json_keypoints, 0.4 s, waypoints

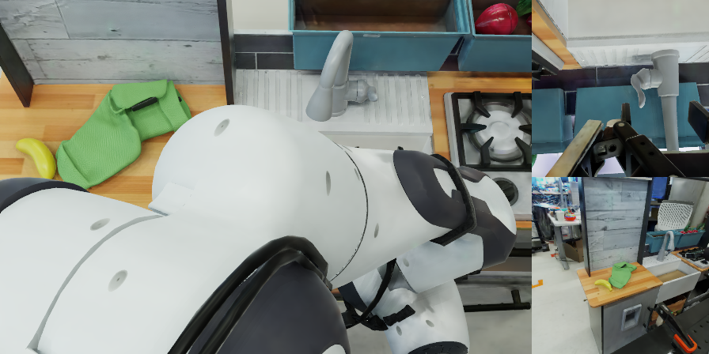R 633 -356 102, 89 3 -46, -2 100 3, 55. Camera 230 -196 922, 41 0 -91, 0 -100 0
{"arm": {"points": [526.0, -358.6, 157.1, 633.2, -392.9, 101.1, 632.0, -318.2, 103.0]}}

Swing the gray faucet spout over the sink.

{"arm": {"points": [553.5, -250.6, 264.3, 620.9, -312.6, 176.3, 643.6, -232.3, 176.6]}}
